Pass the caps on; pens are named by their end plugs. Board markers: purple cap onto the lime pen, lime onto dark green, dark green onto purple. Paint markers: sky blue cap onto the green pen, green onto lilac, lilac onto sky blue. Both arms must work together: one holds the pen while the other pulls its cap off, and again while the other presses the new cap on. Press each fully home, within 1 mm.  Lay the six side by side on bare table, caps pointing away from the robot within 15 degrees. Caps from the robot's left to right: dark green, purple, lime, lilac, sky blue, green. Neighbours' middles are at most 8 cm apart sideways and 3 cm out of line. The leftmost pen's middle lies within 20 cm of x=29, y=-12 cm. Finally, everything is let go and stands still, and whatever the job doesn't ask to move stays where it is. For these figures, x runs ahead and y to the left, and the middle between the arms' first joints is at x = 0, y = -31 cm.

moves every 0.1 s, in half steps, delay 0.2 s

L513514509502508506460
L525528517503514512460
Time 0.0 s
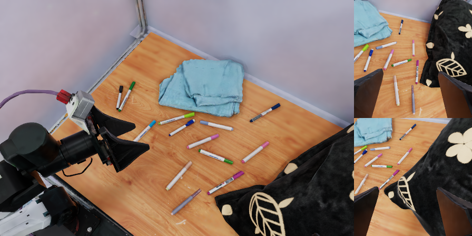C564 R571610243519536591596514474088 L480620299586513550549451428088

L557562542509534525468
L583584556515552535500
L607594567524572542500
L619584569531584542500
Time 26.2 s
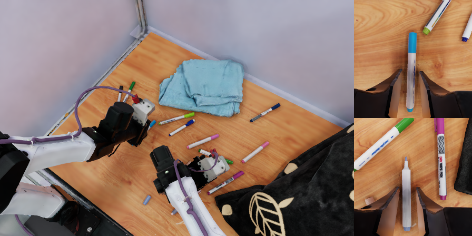C564 R523690288567565535546500411025 L472690329542573554578501437029

L502504496501506502500
L500504496
L500504496
L498504497
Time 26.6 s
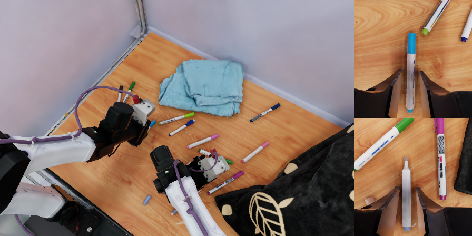C564 R523690288567565535546500411025 L472690329543572554577501436029

L498504497
L498504497
L498504497
L498504497497500499472
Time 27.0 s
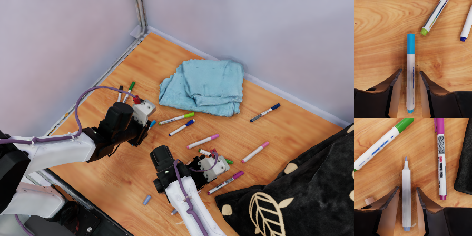C564 R523690288567565535546500411025 L473690329544572554576502435029

L498504497497500499472
L496504498498498501481
L491504501499496503490
L491504501499496503490
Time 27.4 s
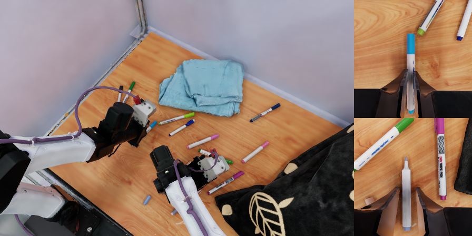C564 R523690288567565535546500411025 L473690328546572552575500434011

L491504501499496503490
R498494501501500502500 L493504500
R498486504504500502500 L493502500
R497474507507500503500 L494502499
R495464508509498504500 L494504499
R496438509510500505500 L494486499
R495414510510500505500 L494470499
R493388507508492502506 L496432498498502501490
R490364511509484499506 L502392496498504501490
R484356515511462491510 L526374486498526494490
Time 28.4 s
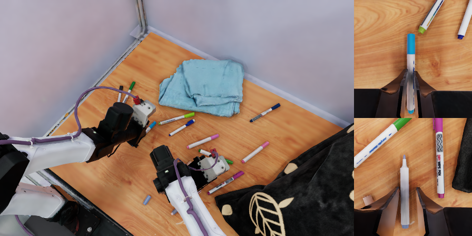C564 R523690286566568532546496412025 L472690327544573552575501434011

R474354514512442485507 L550368478500544488490
R464360511510422482505 L568398450495570484490
R457376506507410477500 L576426426488588484490
R454384513507404474500 L584438412484600482490
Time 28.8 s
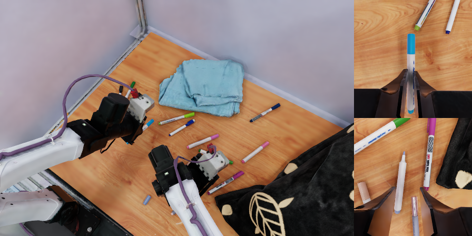C564 R522682282562570535561485422036 L472678324546576546571500429012

R452388518510402475500 L592434409486606478490
R451386519513400473500 L595432407485610476490
R447382521519400474500 L597432399483612477490
R446380523523400473500 L595432395482612478490
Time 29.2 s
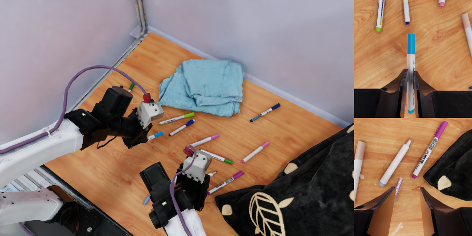C564 R517677276549571551586468461036 L479674313559579516539489409012

R443378522528400473500 L589432394480612480490
R443378519533402474500 L583434391479610482490
R442378517538402474500 L574434389476606484490
R442378517541410479500 L563436394477598486490
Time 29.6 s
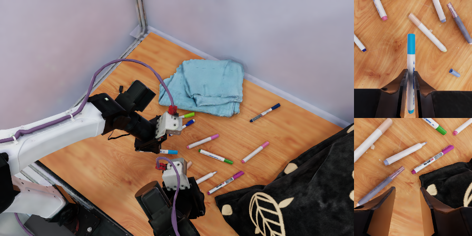C564 R513672271528571565589455510036 L490670301559578478492478403012

R443378519543416482500 L555438399477588486490
R448382523543430489500 L542442412478574488490
R453388523541442493500 L534444422478562488490
R459396526539458501500 L524446437480546487490
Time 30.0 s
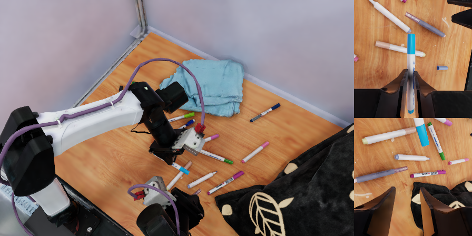C564 R508667268505569573568444548036 L498667289541575449452470418012

R466402524536472505500 L520450449483534487490
R473408524535484511500 L517454459486520485490
R478410526535494514500 L519456467488512484490
R481412526535500518500 L521458473489508483490
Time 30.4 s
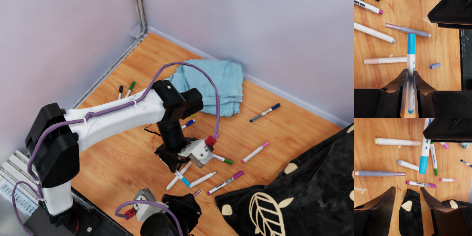C564 R504665268492568573550439562036 L500665284527573437436465432012

R484412527536504520500 L523460476490506485490
R486412526534504521500 L526460477490506485490
R486412526534506521500 L526460477492504484490
R486414526533506519500 L525464480492504484490
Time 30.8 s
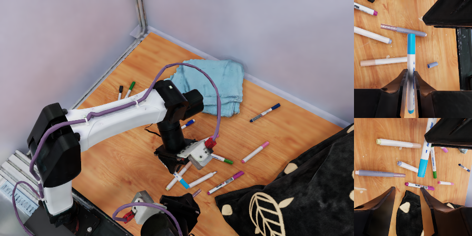C564 R504665268490568573547438563036 L499664283525572435435464434012

R489430524527506516500 L515476483493502488490
R493454519519506512500 L509482492495500492490
R498476515511504507500 L505488497
R498488511507504503500 L503492501
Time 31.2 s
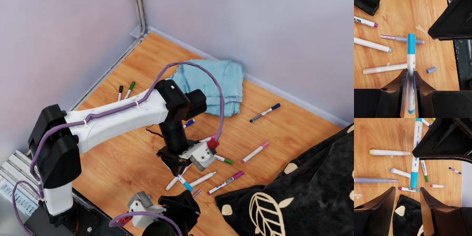C564 R502656269487559580551435556036 L502661280528568432431465436012

R499494506 L501494502
L499496503
L499496503
L499496503
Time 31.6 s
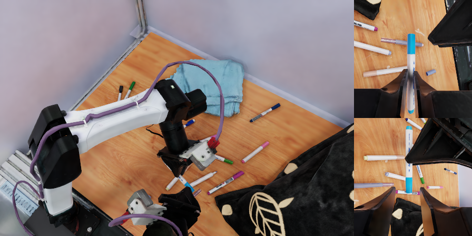C564 R502653271487555583553433552036 L502660280529567431431465437012

R497502499 L499496503
R497504499 L499498503
R497502499
R497504499
hold
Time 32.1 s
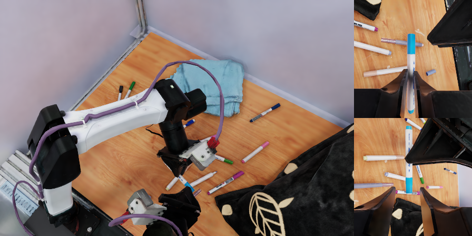C564 R502653271487554583553433552036 L502659280529567432431466437012

L499504503
L499504503
R509510506 L499504503
R517518513 L499504503
R526528519 L499504503
R532538525498500501500 L499504503
R533544522
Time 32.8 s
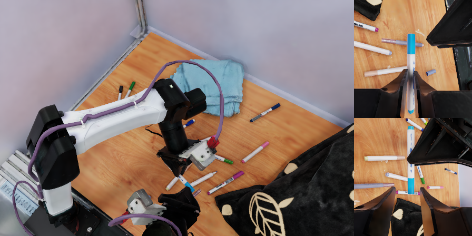C564 R502654271487555583554434552036 L502659280530567432431466437012

R526544514
R513532506
R507520503
R506514501
